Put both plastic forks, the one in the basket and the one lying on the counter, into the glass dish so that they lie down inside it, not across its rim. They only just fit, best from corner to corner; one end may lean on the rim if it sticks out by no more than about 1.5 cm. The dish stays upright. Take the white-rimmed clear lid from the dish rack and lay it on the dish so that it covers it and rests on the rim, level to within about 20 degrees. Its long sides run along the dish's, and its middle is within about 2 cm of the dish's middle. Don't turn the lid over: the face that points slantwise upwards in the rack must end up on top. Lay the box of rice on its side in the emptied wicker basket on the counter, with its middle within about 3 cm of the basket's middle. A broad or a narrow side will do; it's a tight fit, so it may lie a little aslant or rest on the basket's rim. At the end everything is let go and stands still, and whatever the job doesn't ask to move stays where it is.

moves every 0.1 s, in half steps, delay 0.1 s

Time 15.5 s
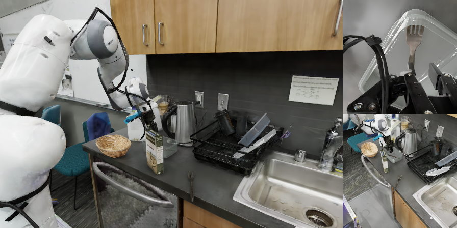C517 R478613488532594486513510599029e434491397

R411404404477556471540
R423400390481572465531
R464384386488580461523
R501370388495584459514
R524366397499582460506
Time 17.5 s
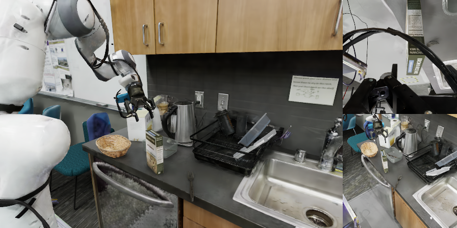C517 R470574457534576446584500554071e423478386

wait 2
R507522490
R514542479500496500500
R527568464
R538588455
R541588452
R542578454504496499500
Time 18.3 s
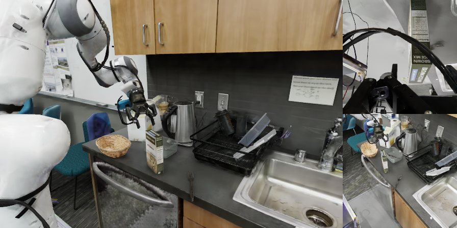C517 R472582452533576444585502553071e423478386

R537560465505494497500
R533544474505494497500
R522526488505494497500
R518512497505494497500
R513504504506492495460
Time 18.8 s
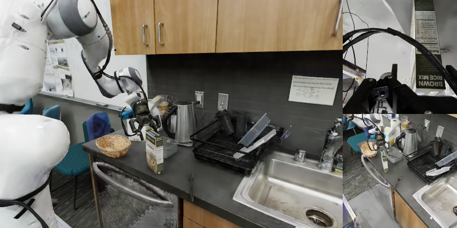C517 R476592445532576443585503552071e425478386

R515502506506492495460
R513502506506494495460
R510502503503496497460
R506500502502496499460
R502500501502498501460
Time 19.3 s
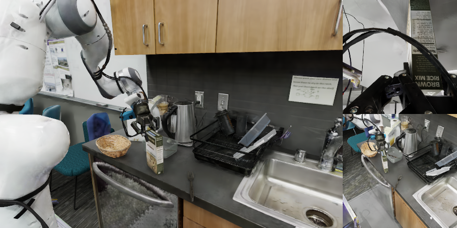C517 R477593446535576446584500555036e425478385

R500502500502500501469
R500502500500500500474
R501502502500500500474
R501502502500500500474
hold
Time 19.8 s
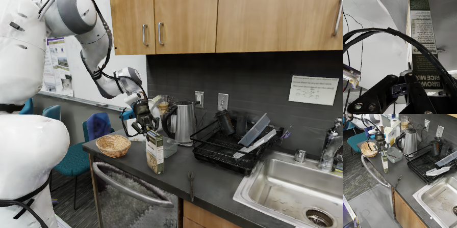C517 R478592445536577447583500555027e425477383

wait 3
R499472502
R499444502
R482414520519502522490
R463388533533502545490
R443388546550504566490
R433396551559502575490
R426418554565502577490
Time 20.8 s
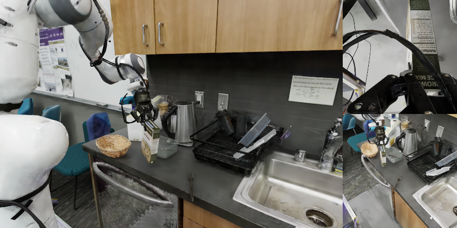C517 R473580452518590461584507553027e426472375

R419438551567500578490
R411458549570500574490
R408470552573498573490
R400486552576498568490
R393498552578500562490
